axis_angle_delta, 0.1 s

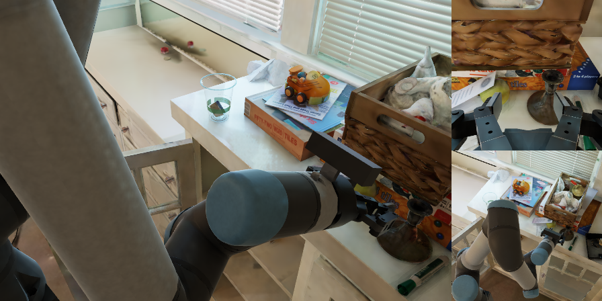R 465 -356 515, 87 -21 -45, -23 -97 0, 59. Camera 23 -450 908, 59 53 -61, 66 -75 0

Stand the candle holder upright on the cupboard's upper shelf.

position: -0.9 -4.1 -0.8; rotation: -0.21 -0.98 0.06 2.4; gripper: 5.9
